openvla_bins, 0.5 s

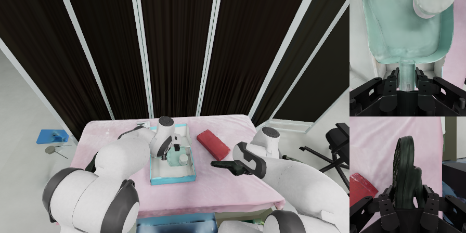R 392 283 944, -2 67 74, -6 74 -67, 50. L -68 233 1007, -9 65 76, 8 76 -64, 26. Camera 1090, 0 -67 -75

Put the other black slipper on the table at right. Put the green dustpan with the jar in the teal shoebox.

131 155 157 129 130 130 32 130 160 164 128 130 130 0
